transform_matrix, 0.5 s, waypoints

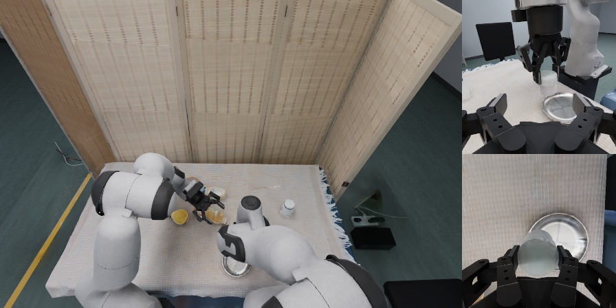R 273 -142 123, -3 0 -100, -100 5 3, 47. L 377 -17 167, -52 -82 -24, -84 55 -4, 85. Camera -125 -69 1141, 67 0 -74, 3 -100 3
right matrix: -0.047 -0.998 -0.031 0.273 -0.999 0.047 0.004 -0.142 -0.002 0.031 -1.000 0.123; gripper: 0.047
left matrix: -0.163 -0.837 -0.522 0.377 -0.185 0.546 -0.817 -0.017 0.969 -0.036 -0.244 0.167; gripper: 0.085

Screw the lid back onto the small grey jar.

right matrix: -0.044 -0.999 -0.006 0.242 -0.999 0.044 0.001 -0.125 0.000 0.006 -1.000 0.103; gripper: 0.008
left matrix: -0.196 -0.749 -0.632 0.375 -0.207 0.662 -0.721 0.014 0.959 -0.011 -0.285 0.176
